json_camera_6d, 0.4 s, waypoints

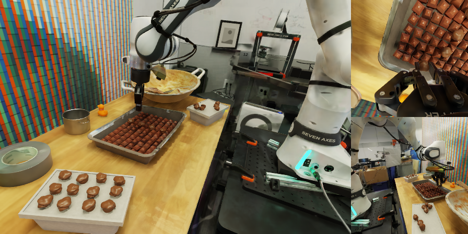R -157 -44 828, -13 89 45, 6 45 -89, 23. Camera 417, 11 -89 -44
{"arm": {"position": [-0.157, -0.044, 0.828], "rotation": [0.990, 0.086, 0.108, 0.057, 0.454, -0.889], "gripper": 0.023}}

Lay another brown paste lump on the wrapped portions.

{"arm": {"position": [-0.168, -0.010, 0.845], "rotation": [0.993, 0.072, 0.097, 0.056, 0.440, -0.896], "gripper": 0.023}}
